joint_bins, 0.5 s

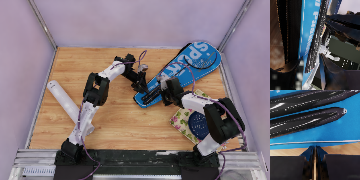R joints 24 93 44 -4 -4 -4, 325 -153 31, 52 30 -80, 49 -87 -1, 0. L joints -27 152 128 -59 65 -10, 365 -49 61, -36 -83 -42, -11 -41 91, 25. Camera -162 14 982, 50 0 -86, 1 -100 1

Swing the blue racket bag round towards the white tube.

128 128 129 126 129 129 0 128 128 128 127 123 129 0
